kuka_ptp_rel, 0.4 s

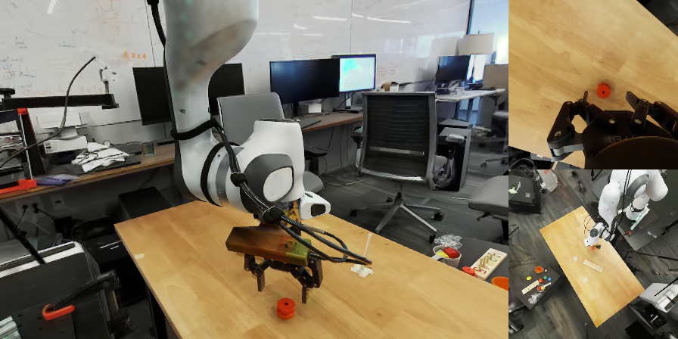R joints 0 44 3 -127 -16 171 -14, 504 56 46, 0 0 -100, -53 85 0, 83. Camera 203 -350 467, 50 81 -30, 84 -54 -5

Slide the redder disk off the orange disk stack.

PTP_REL {A1 -0.11, A2 0.32, A3 0.07, A4 0.29, A5 -0.25, A6 0.01, A7 0.17}
GRIP(82.4)
